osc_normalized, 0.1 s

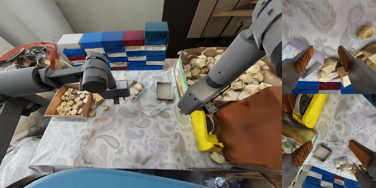R 383 -135 200, -1 0 -100, -64 77 1, 68. L 455 186 59, 8 3 -100, -23 97 1, 45. Base. Head 7 60. Camera 227 9 541, 49 11 -87, 13 -99 -5

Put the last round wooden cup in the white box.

[0.000, 0.000, 0.000, 0.000, 0.000, 0.000, -1.00, -0.087, 0.111, 0.001, 0.020, -0.040, 0.333, -0.34, 0.000, 0.000, 0.000, 0.000, 0.000]
